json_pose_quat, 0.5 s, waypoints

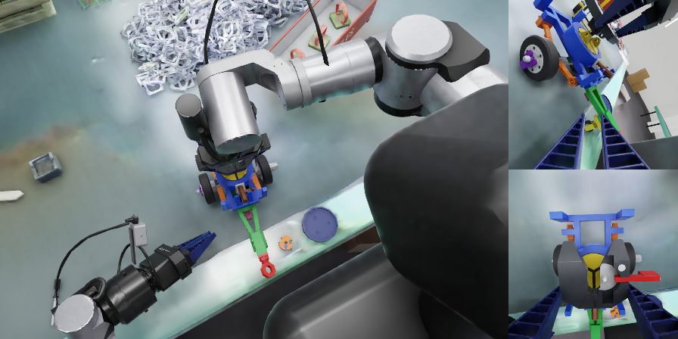R 383 44 152, 16 -2 -99, -16 -99 0, 80. L 280 159 99, 25 -94 -22, -49 -32 81, 23. Camera 92 151 918, 31 -17 -94, -48 -88 0
{"right": {"position": [0.383, 0.044, 0.152], "rotation": [0.005, 0.994, -0.080, 0.081], "gripper": 0.080}, "left": {"position": [0.280, 0.159, 0.099], "rotation": [0.568, 0.771, -0.130, 0.257], "gripper": 0.023}}

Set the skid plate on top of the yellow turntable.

{"right": {"position": [0.382, 0.044, 0.146], "rotation": [0.005, 0.993, -0.080, 0.082], "gripper": 0.039}, "left": {"position": [0.279, 0.159, 0.099]}}
